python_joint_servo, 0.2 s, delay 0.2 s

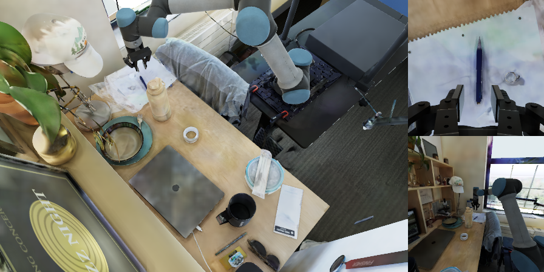R joints -231 -54 68 -104 -90 -128, 564 -482 183, 0 0 -100, 98 -22 0, 29. Camera 935 387 1208, -30 -34 -89, -75 67 0
arm.servo_j([-4.030, -0.947, 1.185, -1.809, -1.572, -2.236])
arm.gripper.move(0.029)

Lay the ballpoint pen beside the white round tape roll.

arm.servo_j([-4.053, -0.847, 1.188, -1.911, -1.574, -2.258])
